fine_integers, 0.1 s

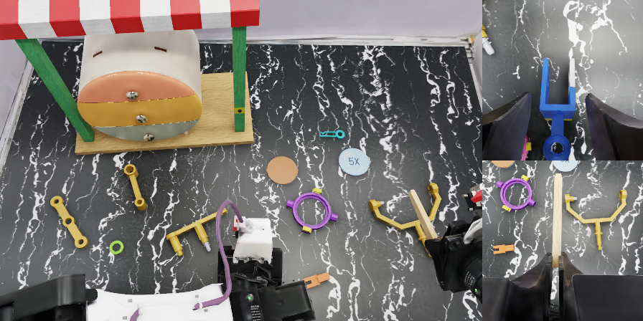R 174 -277 235, 80 18 -57, 21 -98 0, 8. L 160 -1 48, 71 1 -70, 1 -100 0, 56. Camera -7 10 853, 44 1 -90, 3 -100 0
17351,-27696,23521,-26790,-2845,-14049,758,16034,-113,4840,-28943,-174,-12090,5606

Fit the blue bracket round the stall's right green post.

17358,-27690,23533,-26775,-2847,-14075,0,15847,208,4407,-28917,-13,-11967,5486
